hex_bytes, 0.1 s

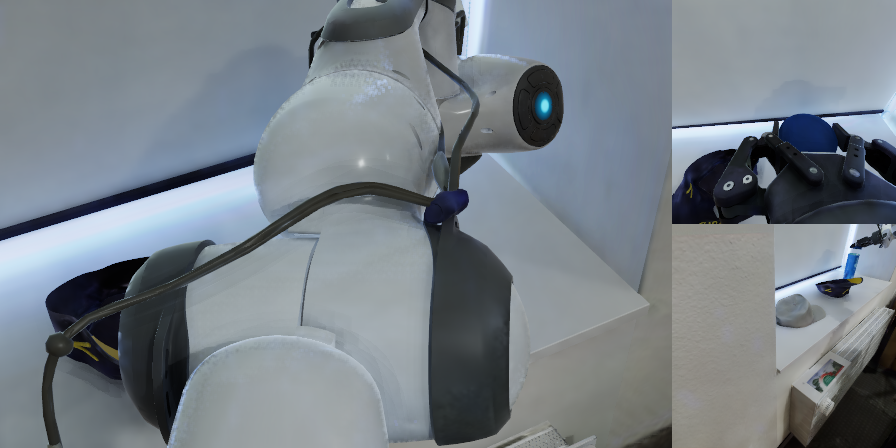R -1 676 1031, -51 45 74, 86 20 47, 78. Camera 919, 0 64 77, 100 0 0

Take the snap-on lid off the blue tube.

8057FC8048097F07FB935
